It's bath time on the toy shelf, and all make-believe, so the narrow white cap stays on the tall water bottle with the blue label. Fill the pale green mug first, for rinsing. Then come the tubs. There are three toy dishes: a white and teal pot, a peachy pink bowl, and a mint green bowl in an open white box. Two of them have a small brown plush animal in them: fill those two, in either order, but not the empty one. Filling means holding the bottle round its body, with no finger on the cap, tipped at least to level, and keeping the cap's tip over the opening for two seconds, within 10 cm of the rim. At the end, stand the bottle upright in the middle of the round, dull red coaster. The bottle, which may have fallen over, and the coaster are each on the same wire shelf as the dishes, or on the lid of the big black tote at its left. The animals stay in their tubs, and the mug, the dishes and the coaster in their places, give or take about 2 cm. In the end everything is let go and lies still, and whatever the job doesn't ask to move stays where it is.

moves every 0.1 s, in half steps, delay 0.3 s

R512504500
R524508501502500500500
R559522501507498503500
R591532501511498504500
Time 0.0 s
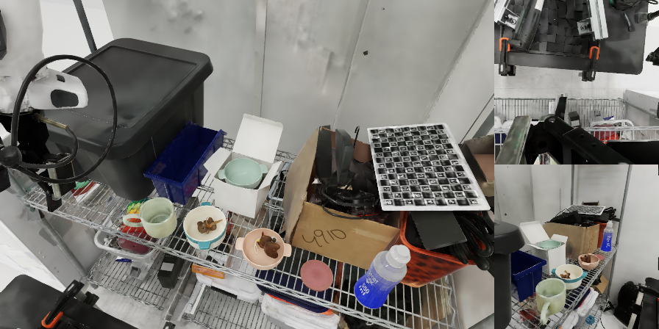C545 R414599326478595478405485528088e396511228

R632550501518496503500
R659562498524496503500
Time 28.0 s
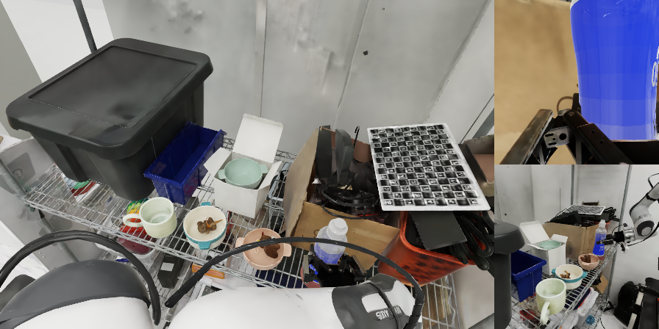C545 R553673352500532595400501500063e473570259

hold
hold
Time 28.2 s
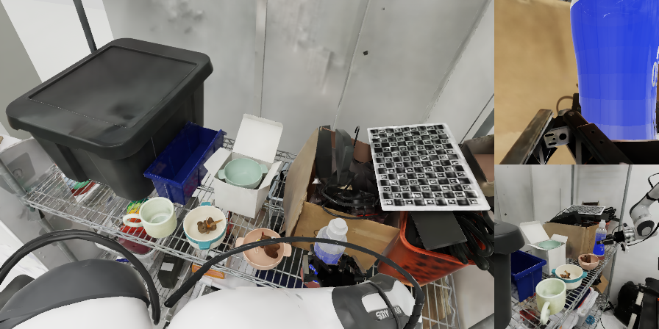C545 R553673352500532595400500500063e472570259

hold
hold
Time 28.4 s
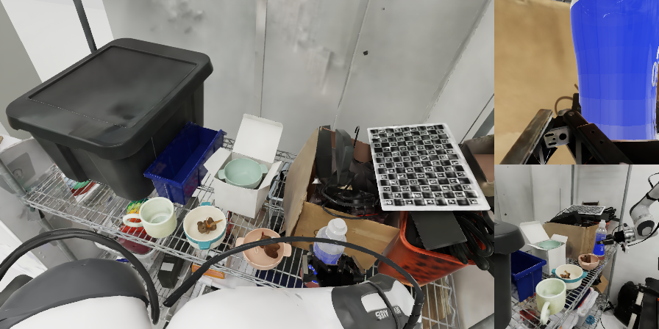C545 R552673352500532595400500500063e472570259

hold
R502508500
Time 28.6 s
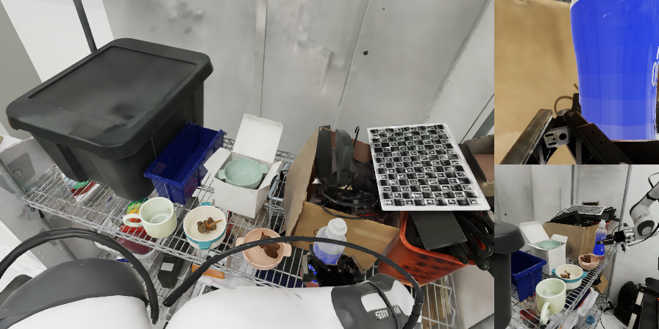C545 R552672352500532595400500500063e472569259

R500512500
R500518500
R502522500
R504524501
R506528501
R506530503
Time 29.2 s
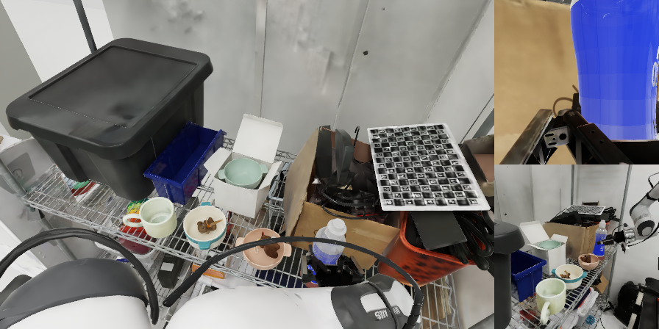C545 R552673352500532595400499500063e472569259

R507532503
R509532504
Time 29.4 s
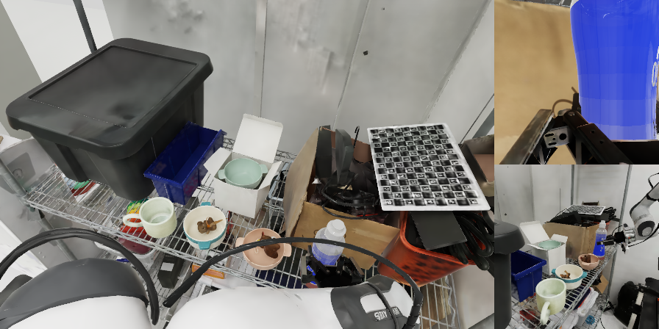C545 R551674351500533595400499500063e472570258

R511532506
R513530507501500494490
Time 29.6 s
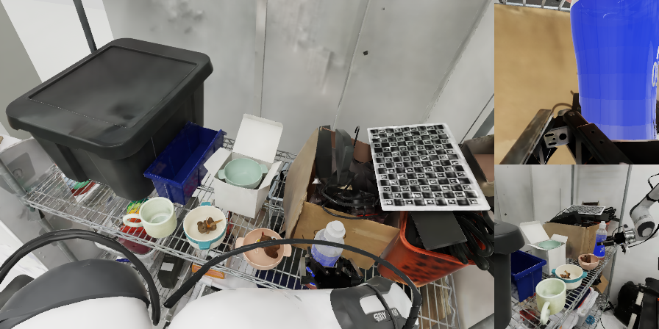C545 R551674351499533594400498500063e472570259

R515532507501500494490
R515538507501500494490
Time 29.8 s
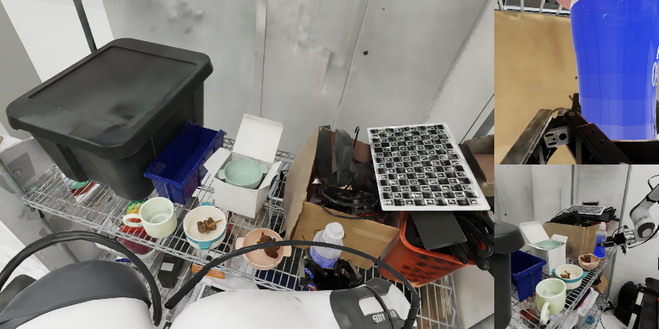C545 R551676351499533594400498500063e473571259

R515542507501500494490
R500500500500500500490
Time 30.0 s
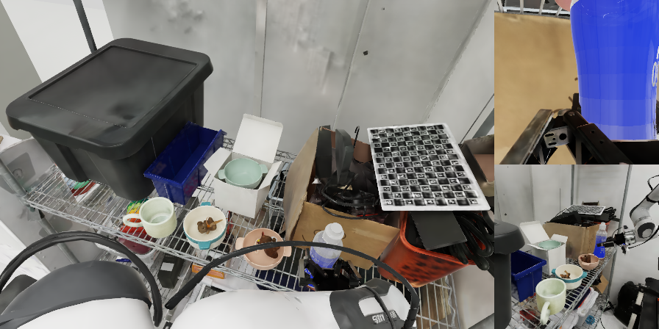C545 R551676351499533594400498500063e473571259

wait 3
R500500500500500500526
R500500500500500500526
R500500500500500500526
R500502500500500500519
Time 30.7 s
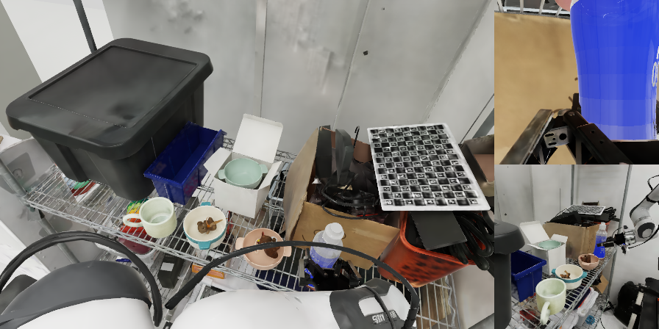C545 R551676351499533594400498500063e473571259

R500502500500500500509
hold
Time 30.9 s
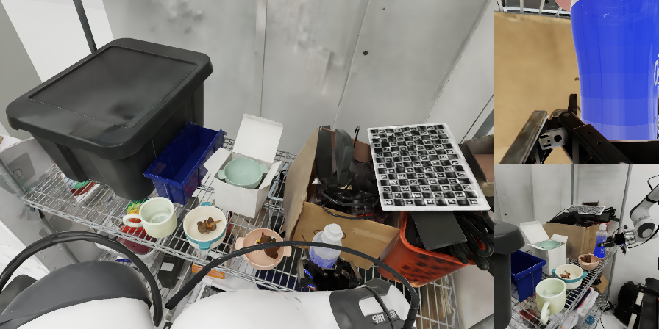C545 R551676351499533594400498500075e473571259

hold
hold
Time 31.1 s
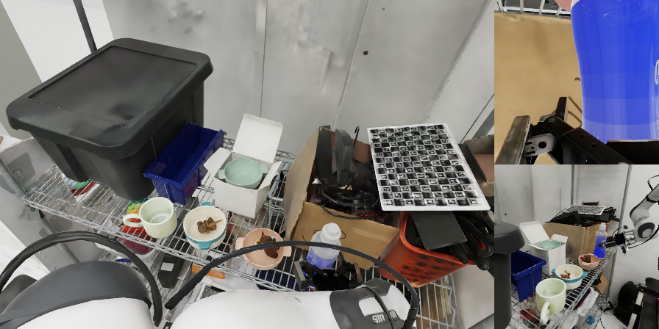C545 R551676351499533594400498500089e473571259

hold
hold
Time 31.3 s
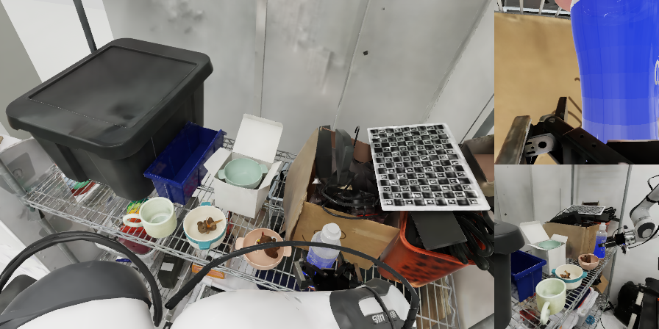C545 R550676351499533594400497500089e473571259

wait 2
R501498494
R500494488
R500486467
R499478451
R498462424
R496450406
R491444397
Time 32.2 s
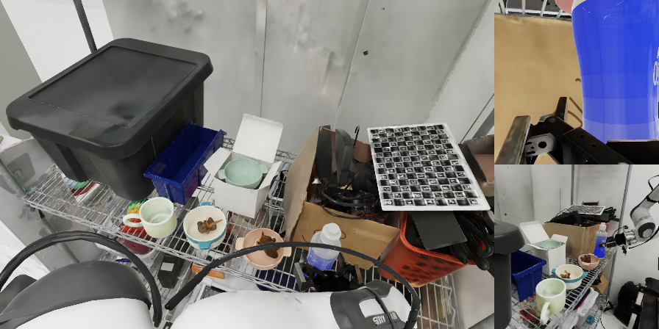C545 R551676350499534594400497500089e473570258

R485442395502494498500
R481452419502494498500
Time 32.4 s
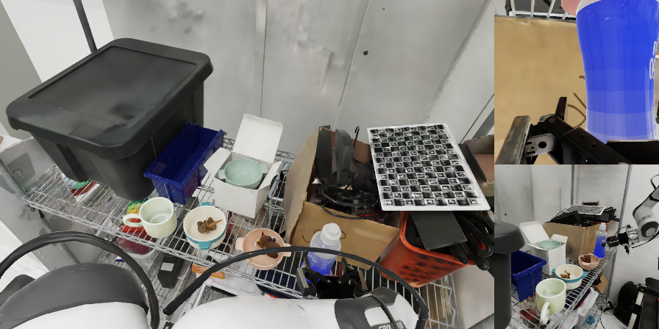C545 R552674344501534594400497502089e472567256

R478464443502494498500
R477478471502492498500
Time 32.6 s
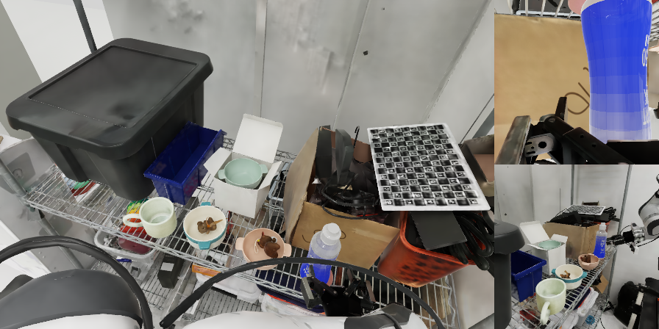C545 R553671337502534594400497503089e472564253

R478488488500492498500
R480492496501492496500
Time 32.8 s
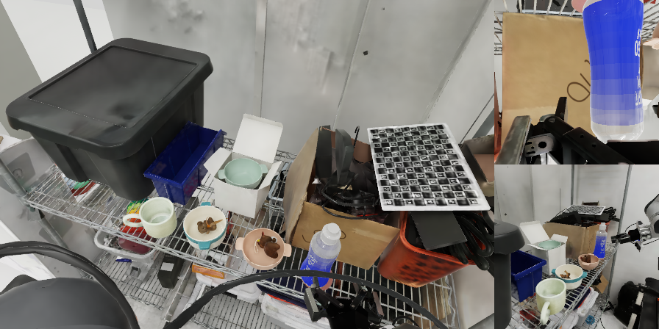C545 R554668330502534594400497504089e471560250

R484494497501492496500
R486494497503492496500
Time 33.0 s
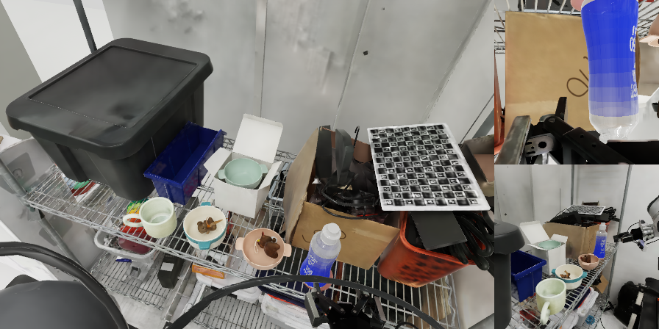C545 R553666328502534594400496504089e471558249

R488494498503492496500
R490494498503494496500
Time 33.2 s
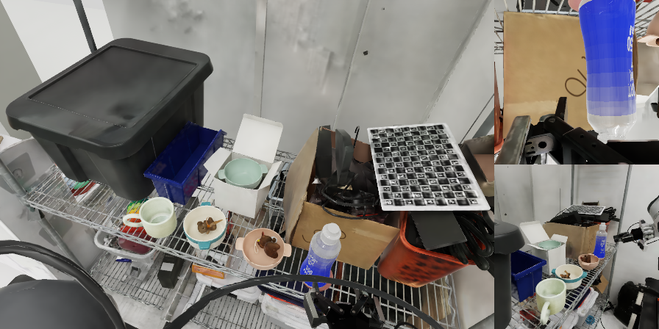C545 R552666328502534594400496503089e470558249

R496496497
R498496498
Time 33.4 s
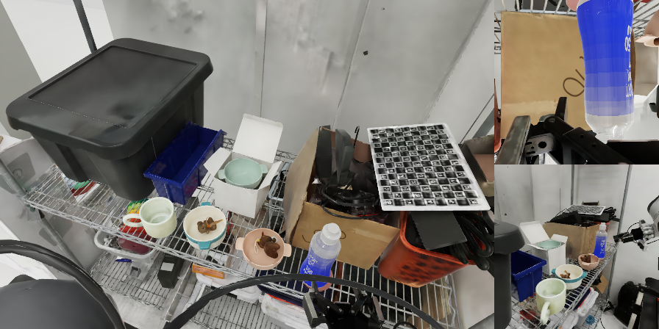C545 R552666328501534594400496502089e470558249

hold
hold
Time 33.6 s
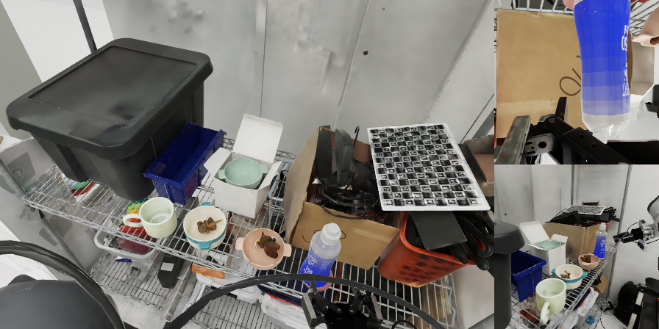C545 R551666328500533594400496501089e470558249

hold
hold
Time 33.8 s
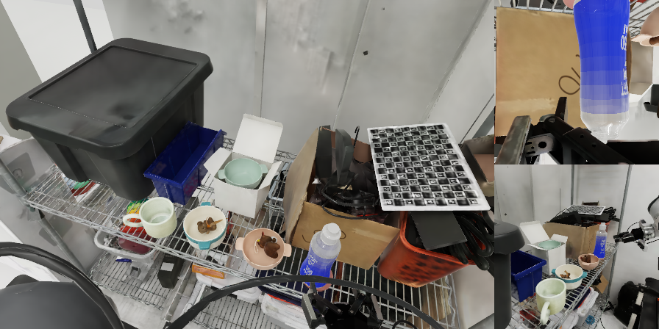C545 R551665327499533594400497500089e470558248

hold
hold
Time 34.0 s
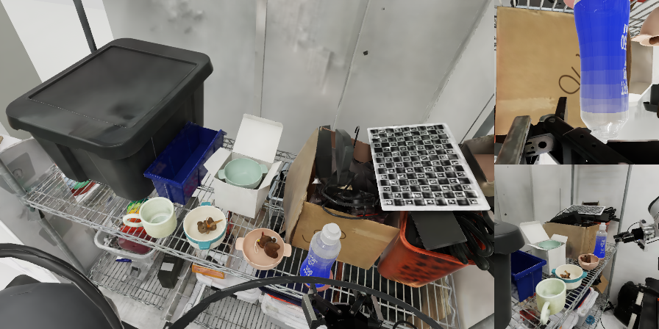C545 R551665327499533594400498500089e470558248

hold
hold
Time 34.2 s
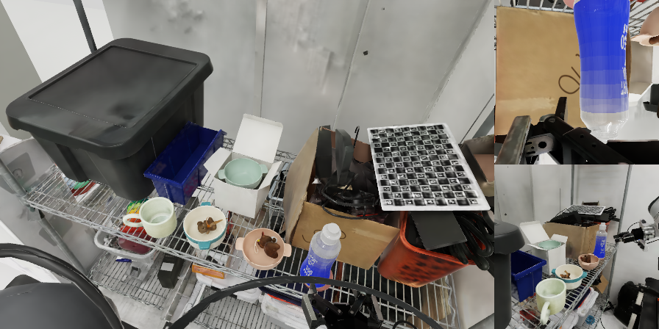C545 R551665327499533594400498500089e470558248

hold
hold
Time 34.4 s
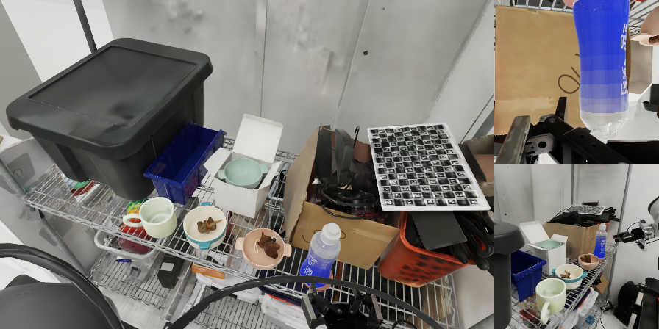C545 R551665327499533595400498500089e470558248

hold
hold
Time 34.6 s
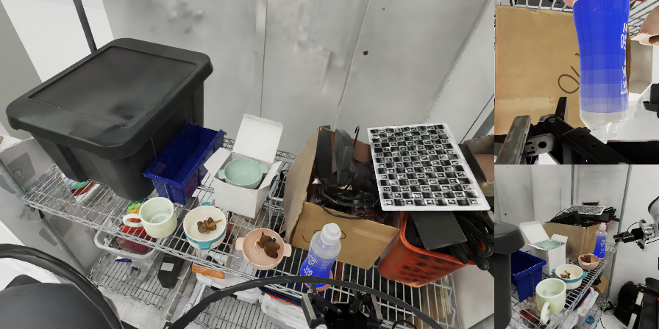C545 R551665327499533595400497500089e471558248

hold
hold
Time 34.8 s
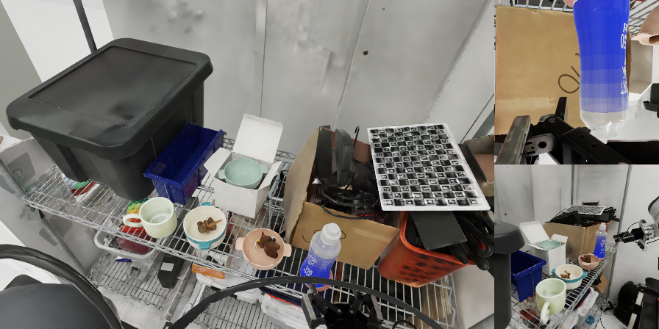C545 R551665327499532595400497500089e471558248

hold
hold
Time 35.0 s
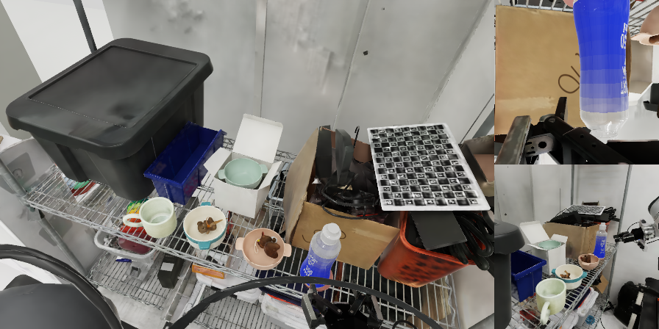C545 R551665327499532595400497500089e471558248

done
